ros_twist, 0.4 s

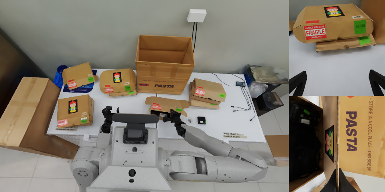R 436 -256 222, 88 26 -40, 43 -4 90, 3. L 444 239 191, 93 -3 -36, -3 -100 0, 89. Camera -37 -31 1364, 46 1 -89, 5 -100 2

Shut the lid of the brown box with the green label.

right_twist: {linear: {x: -0.096, y: 0.006, z: -0.211}, angular: {x: -0.04, y: -0.43, z: 0.00}}
right_gripper: {position: 0.000}
left_twist: {linear: {x: 0.000, y: 0.000, z: 0.000}, angular: {x: 0.00, y: 0.00, z: 0.00}}
left_gripper: {position: 0.089}
